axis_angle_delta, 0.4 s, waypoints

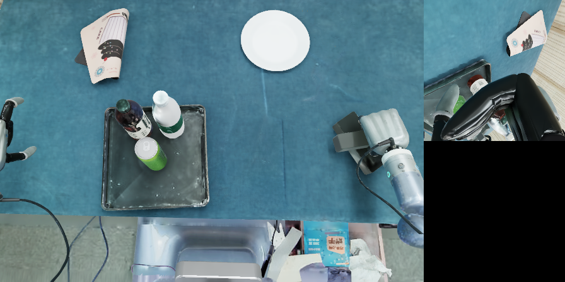R 404 -378 61, -3 17 -98, 98 22 1, 37, tips -32 95 113, -48 127 133, -49 80 93, -60 80 76, -71 82 58. L 350 438 194, 57 -40 -72, 80 6 60, 99, tips 21 64 142, 33 153 149, 41 67 105, 50 71 82, 66 73 70. Camera 160 12 866, 26 2 -97, 5 -100 -1

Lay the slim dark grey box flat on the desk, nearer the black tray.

right position: -0.1 0.0 2.8; rotation: 0.22 0.57 -0.79 0.2; gripper: 0.0
